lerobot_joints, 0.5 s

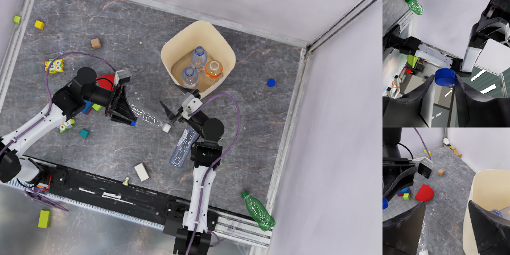R joints 5 83 65 14 -56 -4, 389 -129 315, 47 88 -3, 88 -47 0, 67. L joints -27 100 72 1 65 -86, 290 -29 262, -7 -98 -19, 35 -20 91, 29. Camera 245 -237 1382, 6 2 -100, 27 -96 0
{"right_j1.pos": 4.6, "right_j2.pos": 82.7, "right_j3.pos": 64.9, "right_j4.pos": 13.7, "right_j5.pos": -56.1, "right_j6.pos": -3.7, "right_grip.pos": 77, "left_j1.pos": -26.6, "left_j2.pos": 100.0, "left_j3.pos": 71.6, "left_j4.pos": 0.7, "left_j5.pos": 65.3, "left_j6.pos": -85.7, "left_grip.pos": 34}

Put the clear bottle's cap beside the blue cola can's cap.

{"right_j1.pos": 3.7, "right_j2.pos": 73.8, "right_j3.pos": 55.0, "right_j4.pos": 9.0, "right_j5.pos": -67.0, "right_j6.pos": -5.8, "right_grip.pos": 77, "left_j1.pos": -28.9, "left_j2.pos": 106.0, "left_j3.pos": 65.6, "left_j4.pos": 28.8, "left_j5.pos": 68.5, "left_j6.pos": -94.7, "left_grip.pos": 0}
